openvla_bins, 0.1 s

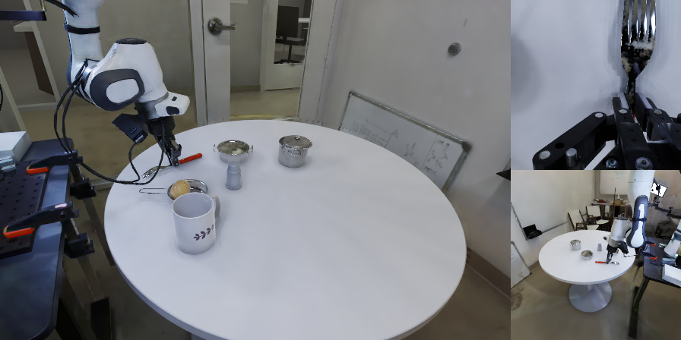R -240 -23 849, 10 77 63, -66 -42 62, 13. Camera 455, 4 -85 -53

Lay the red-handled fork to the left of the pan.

127 128 127 128 129 129 153
